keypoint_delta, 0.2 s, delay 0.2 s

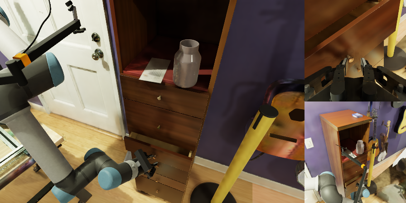R -5 814 476, 55 59 59, 52 31 -79, 29. Camera 418, -1 67 74, 100 1 0

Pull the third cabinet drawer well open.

R467496410498498502503501495
